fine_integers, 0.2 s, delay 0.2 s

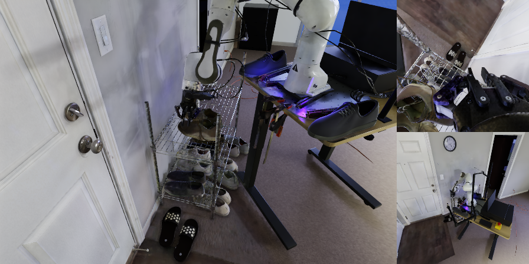R 545 -133 -116, 28 30 -91, 96 -8 27, 27. Camera 827 752 570, -29 -73 -62, -93 37 0
54540,-13255,-11570,-22001,-21195,-6506,2662

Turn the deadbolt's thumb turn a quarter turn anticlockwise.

58537,-7897,-12945,-16956,-26169,-2904,2652
